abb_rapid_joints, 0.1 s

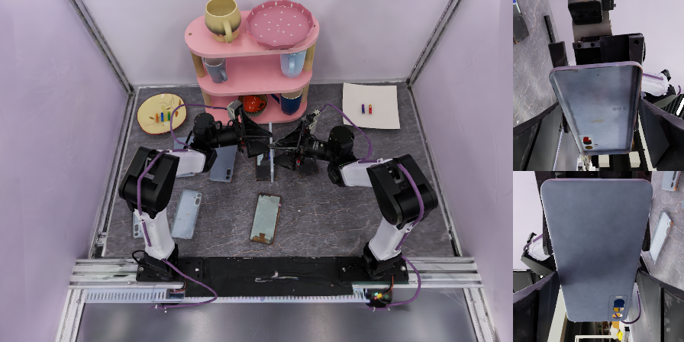R joints 20 101 40 59 -55 88, 303 -21 199, 24 97 0, 0 0 -100, 80. L joints -21 110 54 54 60 -85, 341 2 199, 17 -99 -1, -5 -2 100, 80. Camera -166 -2 989, 46 4 -89, 0 -100 -4
T_ROB_R: MoveAbsJ [19.7,101.1,40.5,59.1,-55.1,88.2], vmax, fine, tool0;
T_ROB_R: g_MoveTo 79.8;
T_ROB_L: MoveAbsJ [-20.5,110.3,54.2,54.2,59.8,-85.1], vmax, fine, tool0;
T_ROB_L: g_MoveTo 80.4;

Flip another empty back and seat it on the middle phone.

T_ROB_R: g_MoveTo 67.2;
T_ROB_L: g_MoveTo 85.4;
